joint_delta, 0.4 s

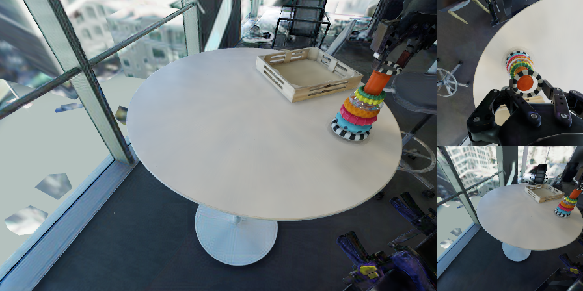R joints 3 -4 -13 -129 -2 126 13, 504 -88 215, 0 -2 -100, 35 94 -1, 60. Camera 276 493 443, 60 -33 -73, -48 -88 1

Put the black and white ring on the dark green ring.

R497517495517508490482460
